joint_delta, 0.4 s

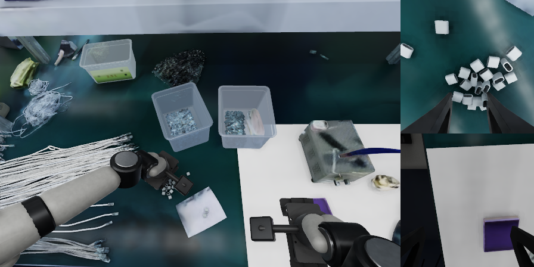R joints -53 73 -75 -142 -6 58 -58, 289 -179 149, -5 1 -100, 100 -1 -5, 89. L joints -51 37 -73 -81 -24 6 -60, 458 151 20, 0 -1 -100, -84 54 -1, 35. Camera 259 10 669, 49 4 -87, 3 -100 -3

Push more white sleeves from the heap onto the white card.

R500500500500500500500499 L479512498480515507482495
